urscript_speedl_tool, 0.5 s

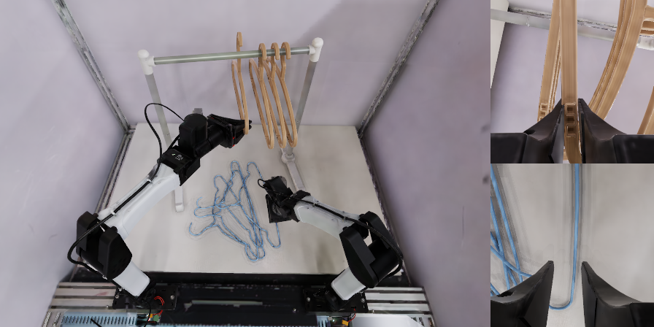R 126 911 388, -10 91 40, 98 4 18, 28. L 10 573 541, 61 16 77, 2 -98 19, 12. Camera 958, 1 82 57, 100 -1 0

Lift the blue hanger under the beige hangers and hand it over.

speedl(in_tool([0.001, 0.000, 0.001, 0.00, 0.00, -0.01]), a=5) # right
rq_move(173) # right
speedl(in_tool([-0.010, -0.006, 0.006, 0.01, -0.01, 0.02]), a=5) # left
rq_move(255) # left
